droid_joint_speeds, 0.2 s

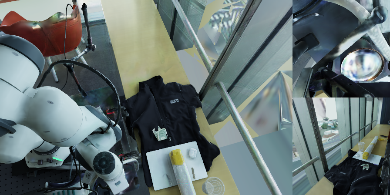R joints -19 9 -11 -167 26 176 -27, 253 -196 159, -1 0 -100, 49 87 0, 85. Camera 361 -319 1133, 11 44 -89, 97 -25 0

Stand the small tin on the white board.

[0.00, 0.00, 0.01, 0.00, -0.01, 0.01, 0.02, 0.05]
